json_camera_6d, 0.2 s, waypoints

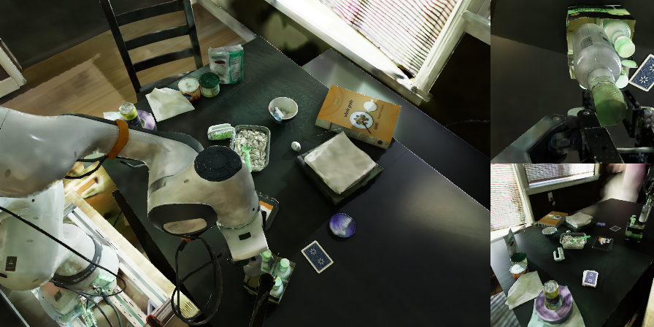R 19 200 779, 19 59 79, 46 -76 46, 26. Camera 1086, 0 -53 -85
{"arm": {"position": [0.019, 0.200, 0.779], "rotation": [-0.871, -0.272, 0.410, 0.456, -0.760, 0.464], "gripper": 0.026}}

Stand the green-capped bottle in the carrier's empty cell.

{"arm": {"position": [0.029, 0.225, 0.809], "rotation": [-0.866, -0.284, 0.412, 0.468, -0.751, 0.466], "gripper": 0.009}}
